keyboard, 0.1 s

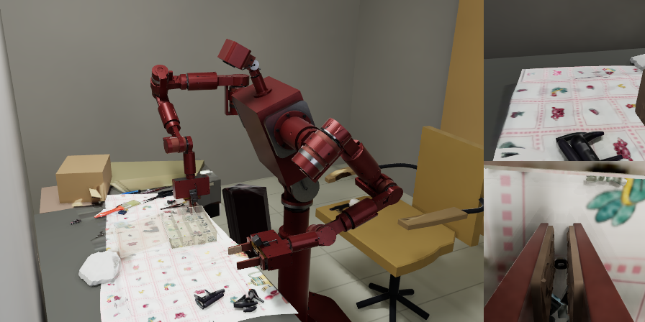R -199 856 1752, 4 99 -11, -93 0 -37, 5. L -14 721 1177, -95 7 -31, -31 1 95, 74. Base. Camera 869, 0 34 94, 100 0 0

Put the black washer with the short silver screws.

R> d2 r1 w1 x5
